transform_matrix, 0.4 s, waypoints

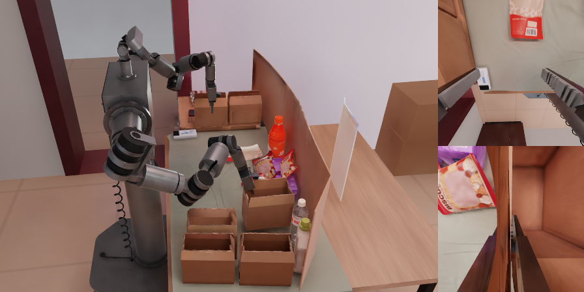R 493 -163 169, 34 1 -94, 2 -100 0, 4. L 385 431 282, 1 -2 -100, -1 -100 2, 78. Camera 154 -1491 1347, 12 82 -56, 99 -14 0
right matrix: 0.942 0.024 0.335 0.493 0.023 -1.000 0.006 -0.163 0.335 0.002 -0.942 0.169; gripper: 0.004
left matrix: 1.000 -0.012 0.009 0.385 -0.012 -1.000 -0.019 0.431 0.010 0.018 -1.000 0.282; gripper: 0.078

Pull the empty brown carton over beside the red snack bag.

right matrix: 0.916 0.224 0.333 0.493 0.209 -0.974 0.081 -0.128 0.342 -0.005 -0.940 0.143; gripper: 0.000
left matrix: 1.000 -0.013 0.009 0.385 -0.013 -1.000 -0.018 0.431 0.009 0.018 -1.000 0.282
